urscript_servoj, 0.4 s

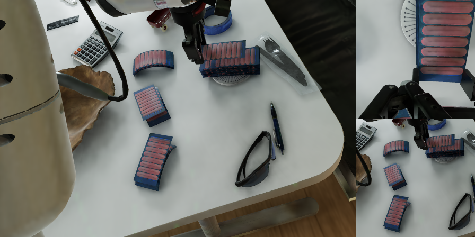R joints -6 32 8 -112 -5 145 -89, 619 18 73, 0 -1 -100, -100 -5 0, 56. Camera -17 -219 717, 54 31 -78, 18 -95 -25
servoj([-0.1088, 0.5605, 0.1452, -1.9505, -0.0899, 2.5338, -1.5460])
rq_move(92)

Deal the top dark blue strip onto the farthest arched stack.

servoj([-0.0916, 0.5793, 0.1936, -1.9114, -0.0751, 2.5069, -1.5412])
rq_move(125)
